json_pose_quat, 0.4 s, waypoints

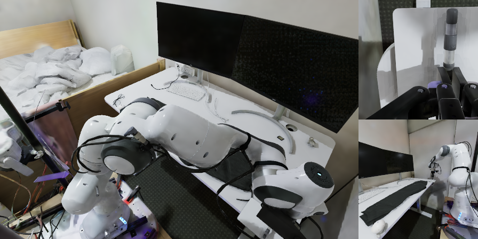R 386 -541 40, 4 0 -100, 2 100 0, 9. Camera -37 -471 773, 53 53 -66, 70 -71 0
{"arm": {"position": [0.386, -0.541, 0.040], "rotation": [0.022, 0.008, 1.000, 0.001], "gripper": 0.009}}

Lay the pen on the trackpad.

{"arm": {"position": [0.391, -0.546, 0.023], "rotation": [0.026, 0.005, 1.000, 0.000], "gripper": 0.000}}
